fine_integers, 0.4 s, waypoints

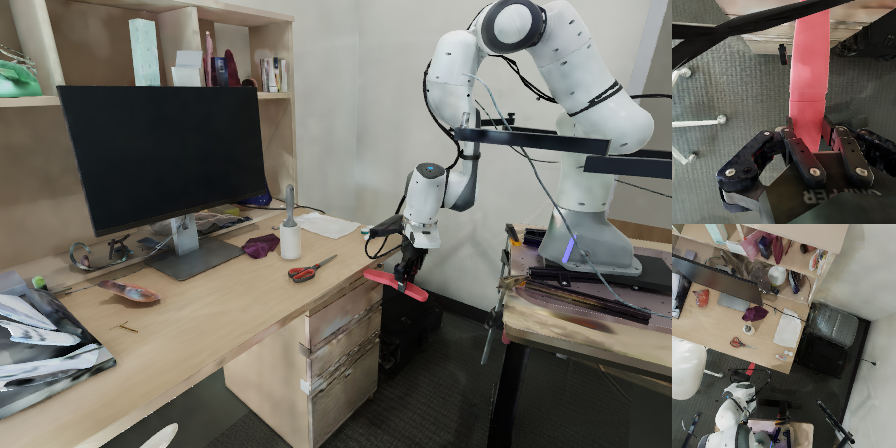R 385 161 -8, 13 -7 -99, -24 -97 4, 40. Camera 172 1062 521, 40 -84 -36, -90 -43 0
38534,16119,-820,30585,-3633,2124,4011

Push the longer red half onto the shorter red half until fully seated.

39229,16563,-1064,31015,-3408,1962,3
